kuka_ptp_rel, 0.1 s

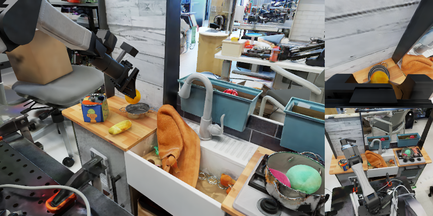R joints 20 163 130 -17 29 32, 614 162 259, 70 -26 -67, -37 -93 -2, 48. Camera 117 -406 599, 68 56 -47, 64 -77 0

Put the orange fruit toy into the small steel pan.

PTP_REL {A1 -0.01, A2 -0.10, A3 -0.17, A4 0.03, A5 -0.11, A6 -0.23}
GRIP(4.3)
